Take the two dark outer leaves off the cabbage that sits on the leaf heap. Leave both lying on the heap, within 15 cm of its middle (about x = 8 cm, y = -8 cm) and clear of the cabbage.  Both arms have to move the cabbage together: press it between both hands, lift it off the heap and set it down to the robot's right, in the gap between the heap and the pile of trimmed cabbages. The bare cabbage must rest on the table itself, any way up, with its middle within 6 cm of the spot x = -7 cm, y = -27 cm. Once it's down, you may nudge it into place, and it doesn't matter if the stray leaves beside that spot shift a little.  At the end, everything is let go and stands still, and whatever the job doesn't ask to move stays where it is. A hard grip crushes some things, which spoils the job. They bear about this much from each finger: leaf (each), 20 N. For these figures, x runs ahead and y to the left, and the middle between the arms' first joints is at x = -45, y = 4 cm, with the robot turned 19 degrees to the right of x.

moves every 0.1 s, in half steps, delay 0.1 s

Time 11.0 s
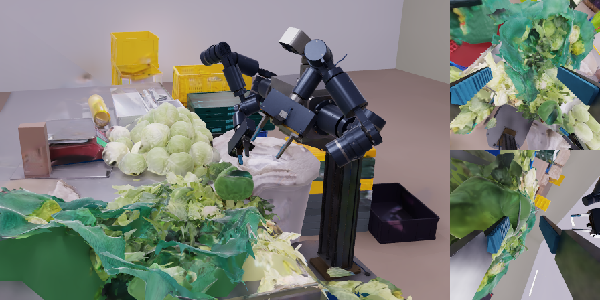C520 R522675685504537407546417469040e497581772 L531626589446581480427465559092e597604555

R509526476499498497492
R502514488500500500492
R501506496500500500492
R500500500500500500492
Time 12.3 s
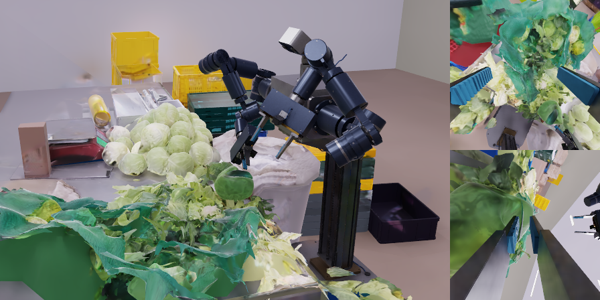C520 R523678681504536407545416470015e496588767 L531626589446581480427465559092e597604555

R509512476
R506510470
R505506474
R506502479
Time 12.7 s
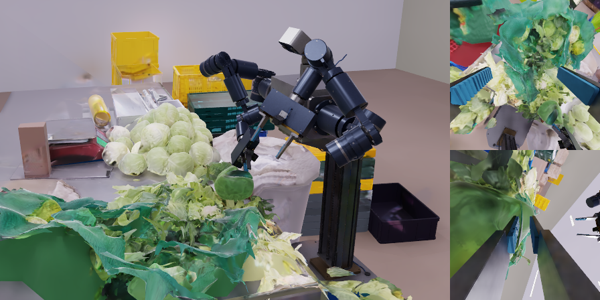C520 R524680676504536407546416470015e498589764 L531626589446581480427465559092e597604555

R502502488501500498490
R500504494501500498490
R501502496
hold
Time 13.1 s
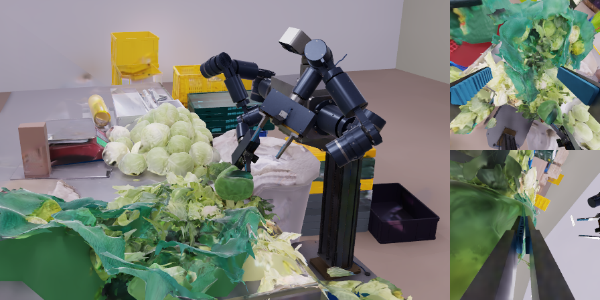C520 R524681674504536407545416469003e499590763 L531626589446581480427465559092e597604555

R503494497
R505488493
R506470494491500501500
R508452494483500500500e478508513
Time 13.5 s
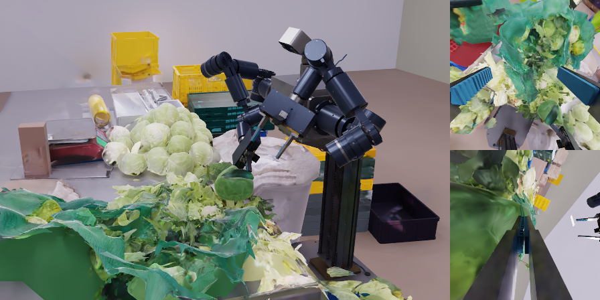C520 R525678673504534406545415471002e498590764 L531626589446581480427465559092e597604555

R508450496482500498500e472512518
R503454499484500498500
R502474501489500500500
R500492500
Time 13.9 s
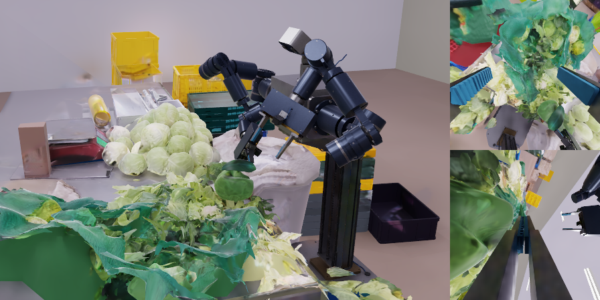C520 R527669672505523403545413481002e496591765 L531626589446581480427465559092e597604555

hold
hold
hold
R480500501502500501500
R458500504
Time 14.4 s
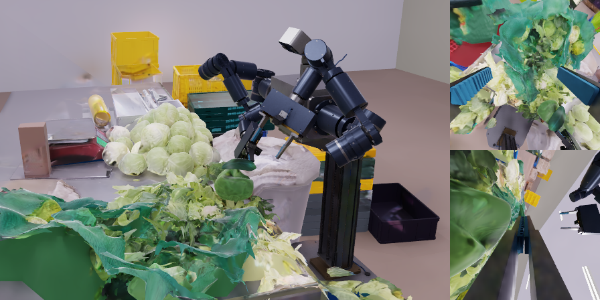C520 R526669672506523403545412481002e494590768 L531626589446581480427465559092e597604555

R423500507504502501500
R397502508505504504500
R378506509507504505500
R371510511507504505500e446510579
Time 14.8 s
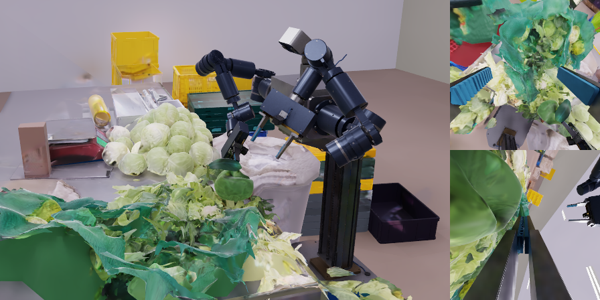C520 R507670673504527404545414478001e488590777 L531626589446581480427465559092e597604555

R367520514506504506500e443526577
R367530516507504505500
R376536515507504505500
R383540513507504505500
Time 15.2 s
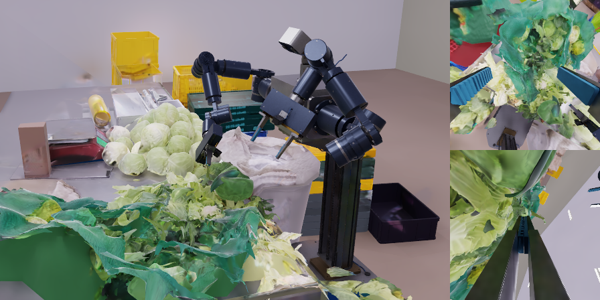C520 R479675676500532405548417472001e478596790 L531626589446581480427465559092e597604555

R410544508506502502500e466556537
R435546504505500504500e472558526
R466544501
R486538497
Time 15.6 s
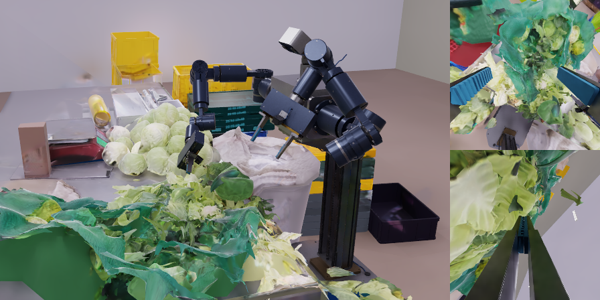C520 R464684677498535406550419469001e473605795 L531626589446581480427465559092e597604555

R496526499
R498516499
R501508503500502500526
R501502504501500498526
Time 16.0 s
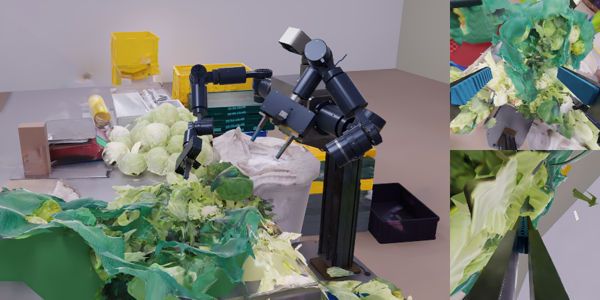C520 R463688677497534406549419469016e472608795 L531626589446581480427465559092e597604555

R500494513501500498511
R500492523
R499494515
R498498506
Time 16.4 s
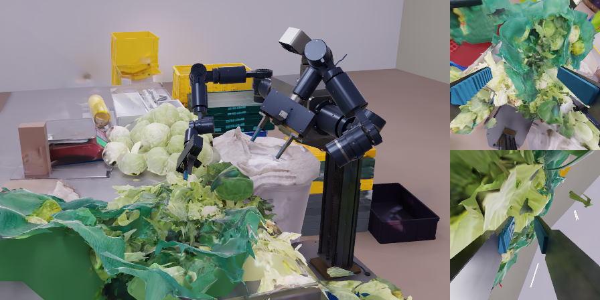C520 R464687679498535406549418469028e472607797 L531626589446581480427465559092e597604556

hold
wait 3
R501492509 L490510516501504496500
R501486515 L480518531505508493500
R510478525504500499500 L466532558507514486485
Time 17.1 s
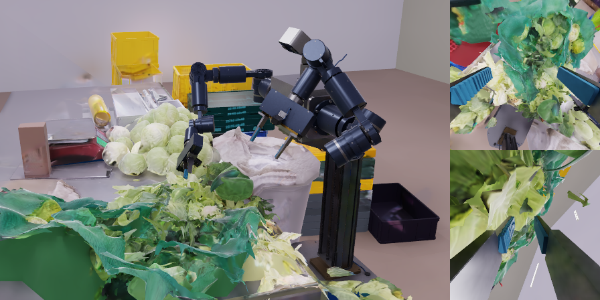C520 R465685681498535406549418469028e472604798 L529627592447583483428466560092e593604557

R523472531507500498500 L453544577512520479485
R549470530517502495540 L444554592513524475494
R572474526525502494540 L440558602513524475500
R598480518535502491540 L439560606514526473500
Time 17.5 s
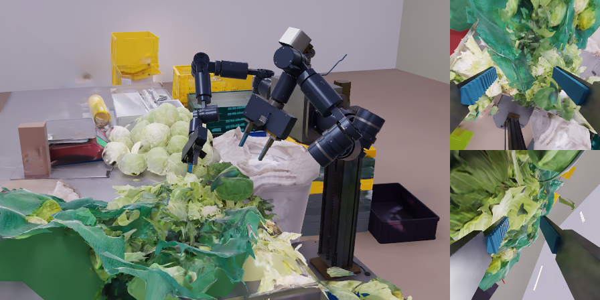C520 R474680687498546411546421459065e480590798 L517638610460592498433472568078e579604563

R615486511542502490520 L440560604514526473500
R622488510544500490506e613396440 L441560604514526473500
R622488510541500491500e614416449 L441560604514526473500
R622490510542502490500 L440560604513524475500
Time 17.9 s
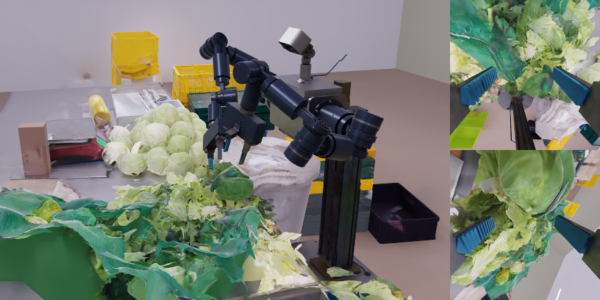C520 R498678690502571430539435435085e499569788 L504650632480597514442477578078e561607577

R622490510544500490500 L441560604513524475500
R611496506539500493500 L453564591512522479500
R603504503534500493500e570488453 L464568578509516482500
R578516496525500494500 L476568555507510487500
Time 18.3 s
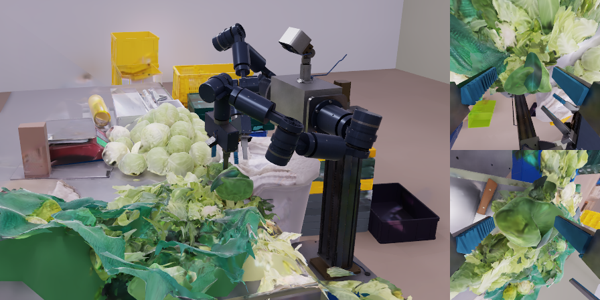C520 R522677692507588453534454418085e516562779 L494664651498597524452478585078e548612592

R555526490518500496500 L490566539503506492500
R527530489510500497500 L496552522
R512528490 L500540513
R502516494 L501520504
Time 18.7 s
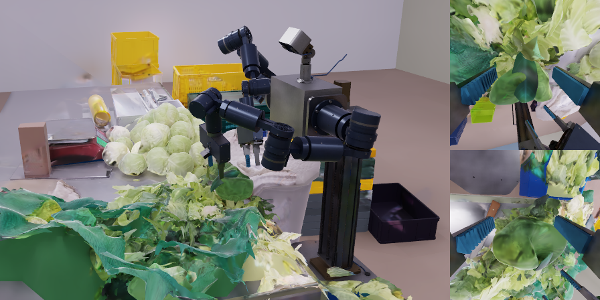C520 R530682689509591460534459415085e522564772 L492675657502597525454479586078e544618598

R501504498 L502506501
hold
hold
hold
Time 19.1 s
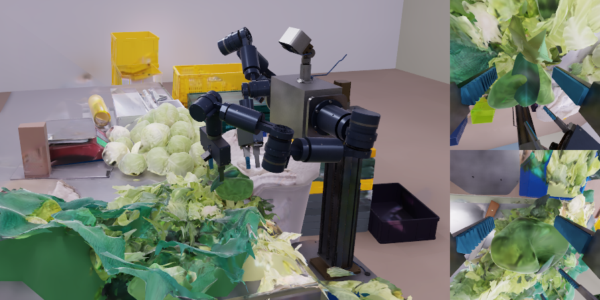C520 R530682689509591460534459415085e522564771 L493676657503597525454479586078e543619599

L501510504496500499500
L503520510492502497500
L503530514491502495500
L503536514489502494500
L505532510492502497500
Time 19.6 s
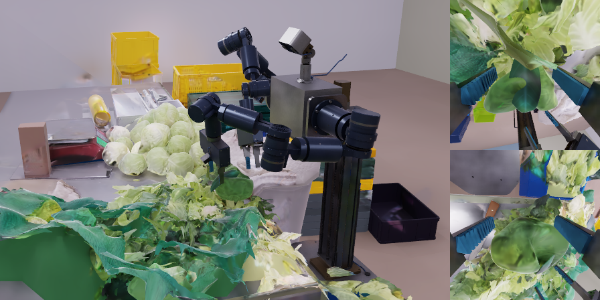C520 R530682689509591460534459415085e522564771 L493681659505598519454486588078e542620602

L504526508
L501520504
L501516503
L502508501501500498495
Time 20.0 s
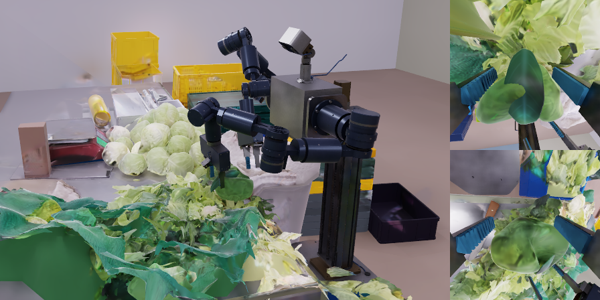C520 R530682689509591460534459415085e522564771 L494686661506598518454487588078e541622604

L500502500500500500495
L500500500500500500492
L500500500500500500492
L500500500500500500492
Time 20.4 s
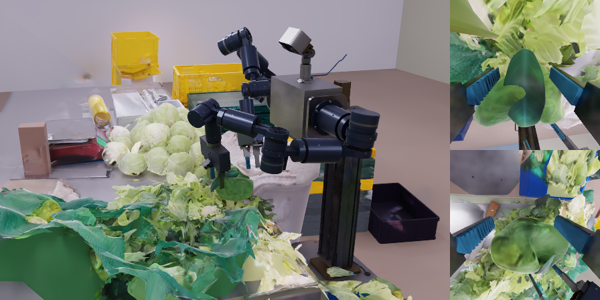C520 R530682689509591460534459415085e522564771 L494686661506598518454487588068e541622604

L500500500500500500492
L500500500500500500492
L500500500500500500492
L500500500500500500492
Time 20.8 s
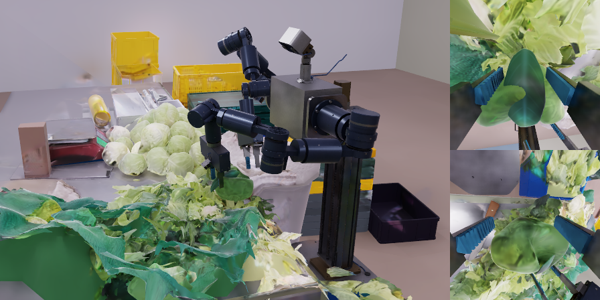C520 R530682689509591460534459415085e522564771 L494686661506598518454487588057e541622604

L500500500500500500492
L500500500500500500492
L500500500500500500492
L500500500500500500492
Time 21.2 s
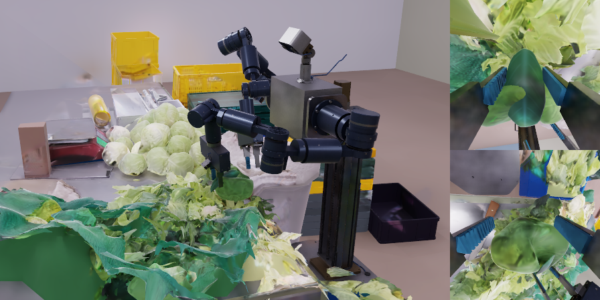C520 R530682689509591460534459415085e522564771 L494686661506598518454487588046e541622604

L500500500500500500492
L500500500500500500492
L500500500500500500492
L500500500500500500492
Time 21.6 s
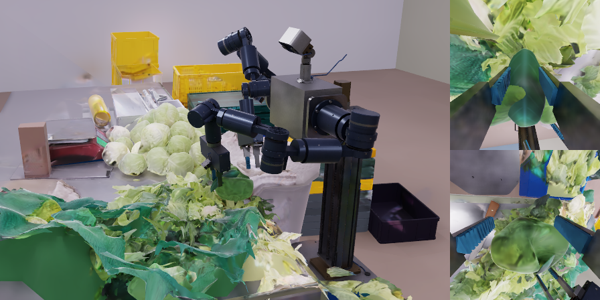C520 R530682689509591460534459415085e522564771 L494686661506598518454487588035e541622604

L500500500500500500494
hold
hold
hold
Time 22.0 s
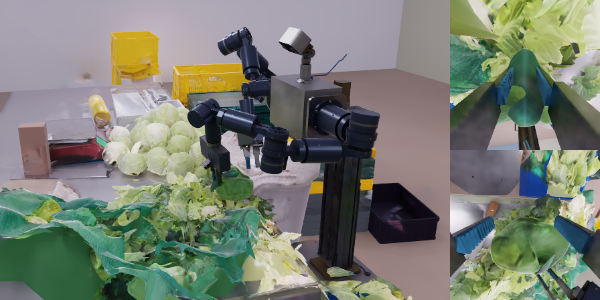C520 R530682689509591460534459415085e522564771 L494686660506598518454487588030e541622604

hold
L500496500
L500490500
L500478500
L498468499
L499458497
L501450498
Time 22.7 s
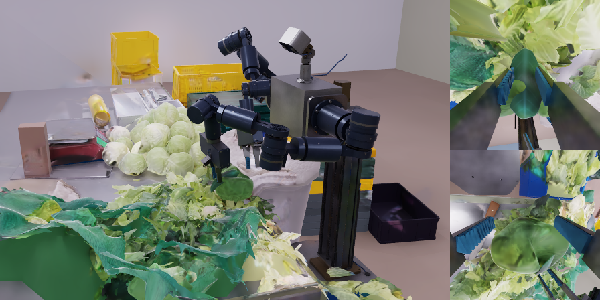C520 R530682689509591460534459415085e522564771 L494680660506598517454488588030e541619605

L501458498
L498468499
L498482499
L500494500
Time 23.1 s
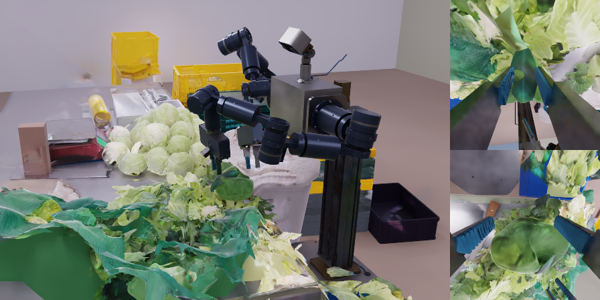C520 R530682689509591460534459415085e522564771 L493673659506598517454488588030e541615606

hold
hold
L510496508499512504529
L521492514495526507529
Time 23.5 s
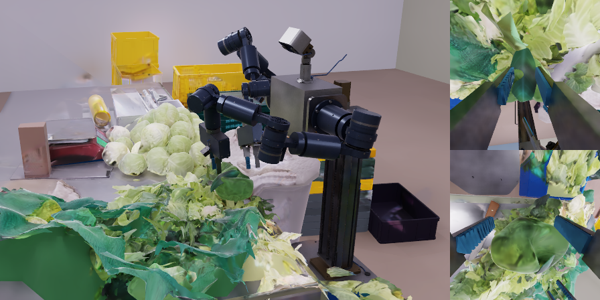C520 R530682689509591460534459415085e522564771 L494673660506598517457487589046e542614606

L537488522490548509513
L548488526486564514500
L551494529486570516500
L549502528484572515500
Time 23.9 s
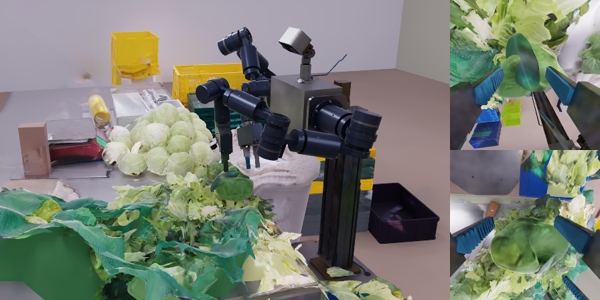C520 R530682689509591460534459415085e522564771 L503671665501600507500493600059e542611607

L539506522487556512500
L526506516492540510500
L512504508496520505500
hold
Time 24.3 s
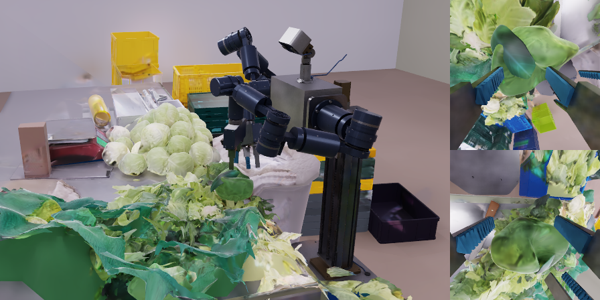C520 R530682689509591460534459415085e522564771 L510672669496600500531501595059e542610609

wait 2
L500504500
L502510501
L502512501502500501500
L501510503
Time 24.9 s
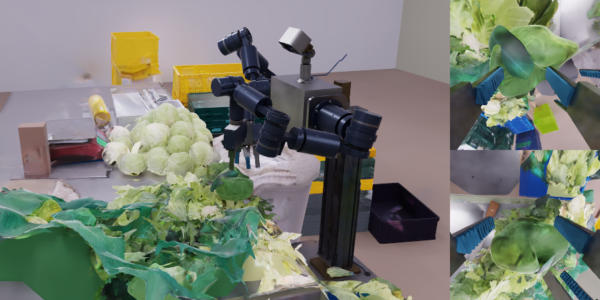C520 R530682689509591460534459415085e522564771 L510673669495600501532501595059e542611608

L501508503
L502508501502502501500
L502506501
L500506500
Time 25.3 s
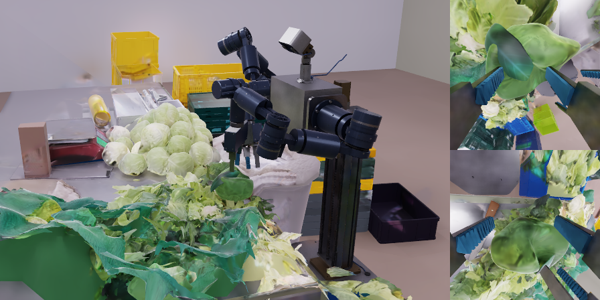C520 R530682689509591460534459415085e522564771 L510675670495600502532500595059e542612608

L500506500
L500506500
L500506500
L500504500
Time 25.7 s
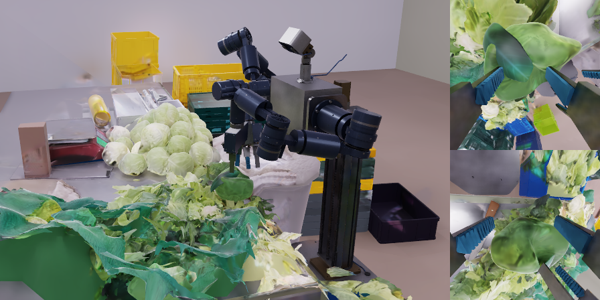C520 R530682689509591460534459415085e522564771 L510676670495600502533500595059e541613607

L500504500
L499504502
L499504502
L500504500
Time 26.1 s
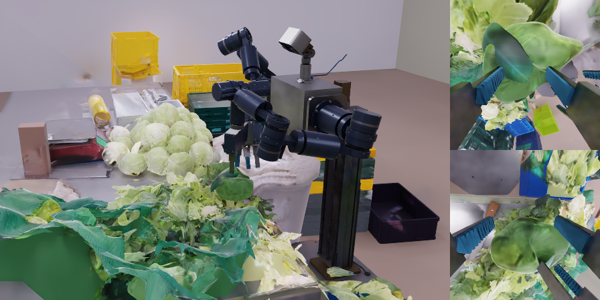C520 R530682689509591460534459415085e522564771 L510676670495600502533500595059e541613607

L500506500
L500506500
L500504500
L500504500
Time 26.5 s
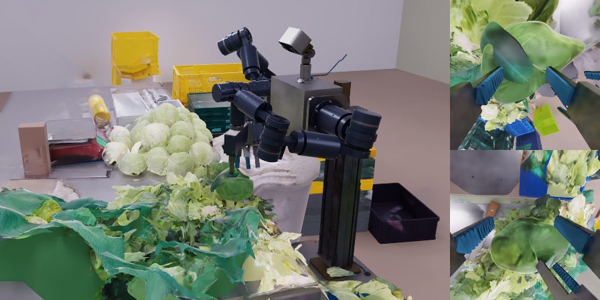C520 R530682689509591460534459415085e522564771 L510677670495600502533500595059e541614607

hold
hold
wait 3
L500504500
L500506500
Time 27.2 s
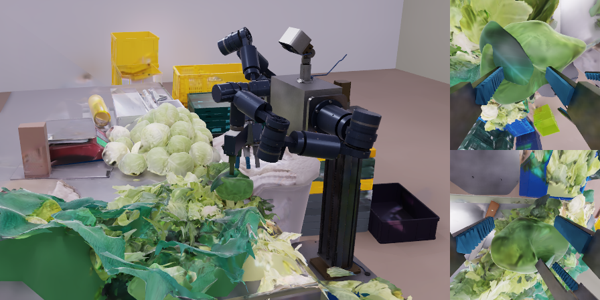C520 R530682689509591460534459415085e522564771 L510678670495600502533500595059e541614607

L500504500500500500495
L500502500500500500495
L500500500500500500492
L500500500500500500492
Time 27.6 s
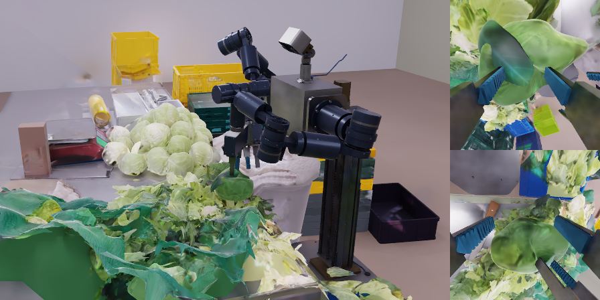C520 R530682689509591460534459415085e522564771 L510679670495600502533500595052e541614607

L500500500500500500492
L500500500500500500492
L500500500500500500492
L500500500500500500492
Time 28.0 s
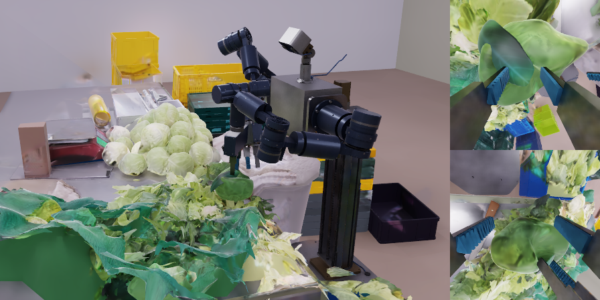C520 R530682689509591460534459415085e522564771 L510679670495600502533500595041e541614607

L500500500500500500492
L500500500500500500492
L500500500500500500492
L500500500500500500492
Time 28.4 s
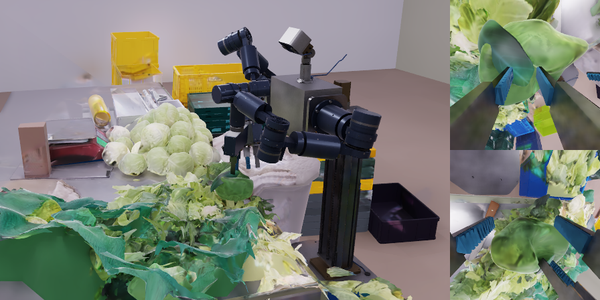C520 R530682689509591460534459415085e522564771 L510679670495600502533500595030e541614607

L500500500500500500492
L500500500500500500492
L500500500500500500492
L500500500500500500495
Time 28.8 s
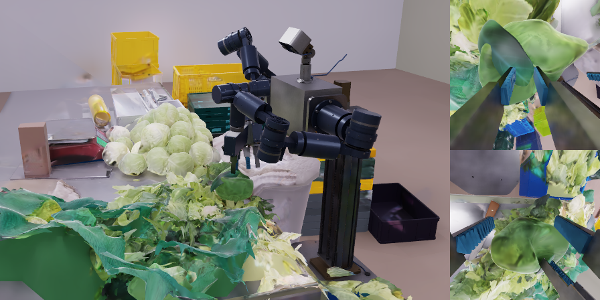C520 R530682689509591460534459415085e522564771 L510679670495600502533500595025e541614607

L500500500500500500495
L500500500500500500506
hold
hold
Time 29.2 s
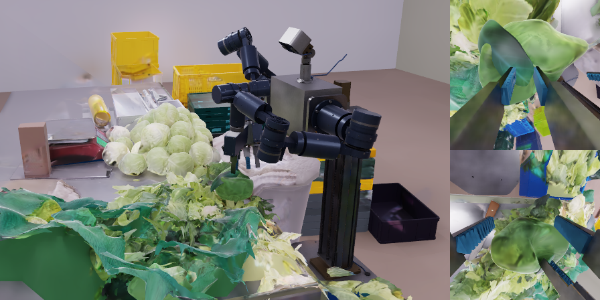C520 R530682689509591460534459415085e522564771 L510679670495600502533500595024e541614607

hold
L500496500
L500492500
L494482500501498504500
L487474500501496509500
L467472503502494513500
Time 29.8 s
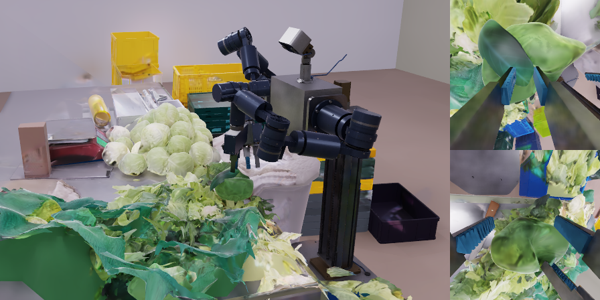C520 R530682689509591460534459415085e522564771 L509676670492600502531501595024e541612607

L449472505502492518500
L426480510501490520500
L410488515503490522500
L403502516503490522500
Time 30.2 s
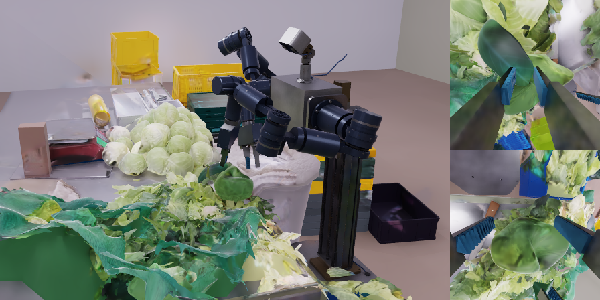C520 R530682689509591460534459415085e522564771 L494671672477597503524502597024e541610609

L402514514503490522500
L404528514503490522500
L405536515503490522500
L414542514503492520500
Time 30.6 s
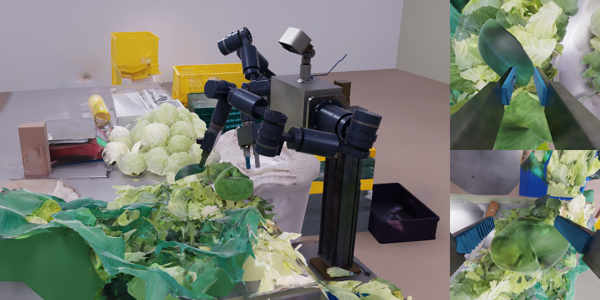C520 R530682689509591460534459415085e522564771 L473676675461592503516504599024e540613615

L423544513502492518500
L442546507502494513500
L462548506501498509500
L480544503
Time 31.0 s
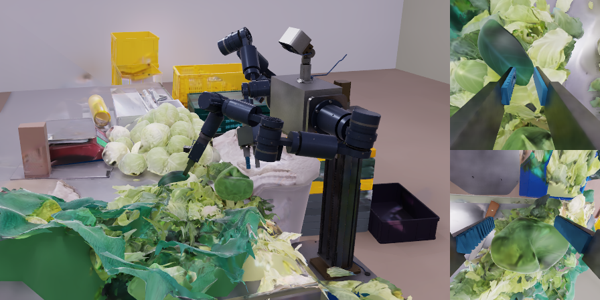C520 R530682689509591460534459415085e522564771 L460686676452588502511504599024e538619619

L493538502
L497524501
L500516500
L500508500500500500521
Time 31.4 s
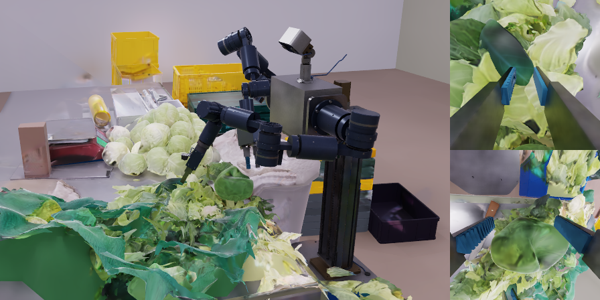C520 R530682689509591460534459415085e522564771 L459691677451587502511504599024e538622620

L500502500500500500521
L500500500500500500507
hold
hold
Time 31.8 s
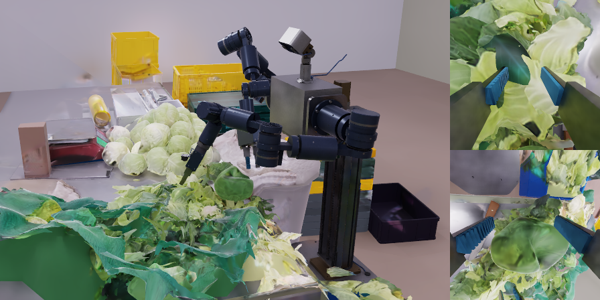C520 R530682689509591460534459415085e522564771 L459692677451587502511504599046e538622620

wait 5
L504488499
L507476498
L517460493499502497500
L526446488498502495500
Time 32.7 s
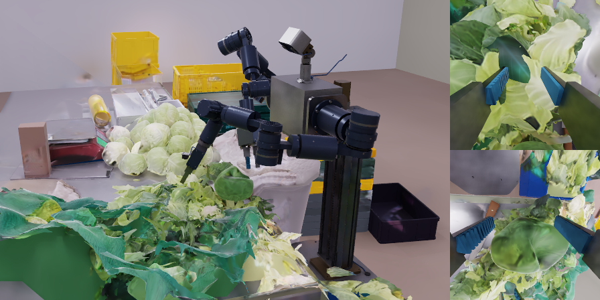C520 R530682689509591460534459415085e522564771 L461688676452588502511504599046e538620618

L540438470494508487469
L554438456492514480469
L564452444490518473486
L573466439488522468500
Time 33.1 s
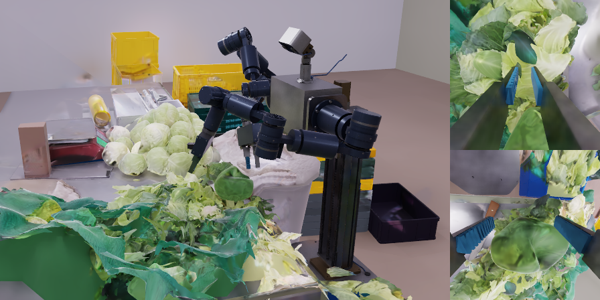C520 R530682689509591460534459415085e522564771 L472676668465594501523508597017e540613614

L570482446488522468500
L564494457489520471500
L551500469491514478500
L537502479495510483500
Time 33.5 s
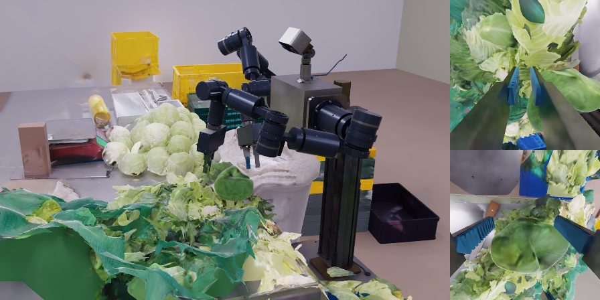C520 R530682689509591460534459415085e522564771 L486674659485599496538509592016e541611611

L519500490497506490500
L505500498
hold
hold
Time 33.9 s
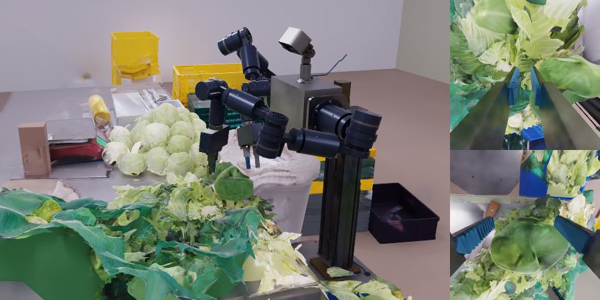C520 R530682689509591460534459415085e521565770 L488674657489599495540509591016e541612611

hold
R500514494 L502512501
R498526487503500499500 L502522501
R497542478 L504538501
R496554471503502497500 L505550504498498499500
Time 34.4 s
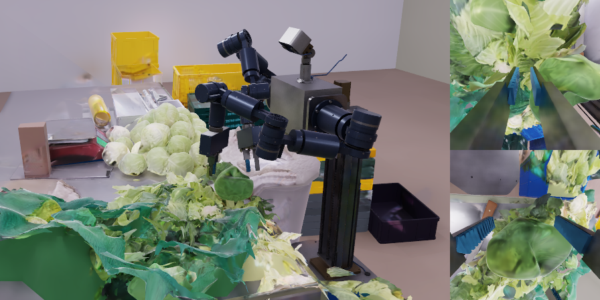C520 R529687686510592461533460415085e520568766 L488678658489599496541508591016e540615610

R496550471 L507548505
R495540477 L509542505
R491522484 L513528507
R488508487e478518496 L516518508
